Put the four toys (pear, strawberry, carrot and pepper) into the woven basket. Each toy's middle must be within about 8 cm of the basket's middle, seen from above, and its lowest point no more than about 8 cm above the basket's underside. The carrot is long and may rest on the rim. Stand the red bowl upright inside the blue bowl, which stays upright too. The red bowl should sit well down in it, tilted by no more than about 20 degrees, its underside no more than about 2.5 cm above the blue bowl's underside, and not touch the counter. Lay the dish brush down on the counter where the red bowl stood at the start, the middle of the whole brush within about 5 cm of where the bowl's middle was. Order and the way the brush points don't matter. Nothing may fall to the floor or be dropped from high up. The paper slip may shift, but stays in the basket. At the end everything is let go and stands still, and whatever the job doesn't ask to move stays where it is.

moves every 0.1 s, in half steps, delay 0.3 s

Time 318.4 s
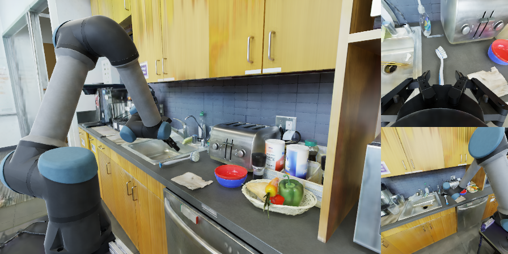C511 R479580508557577529546500411070

hold
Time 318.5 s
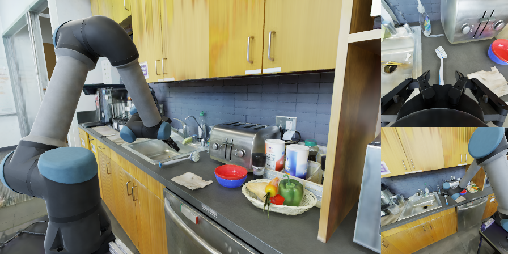C511 R479580508557577529546500411070

done
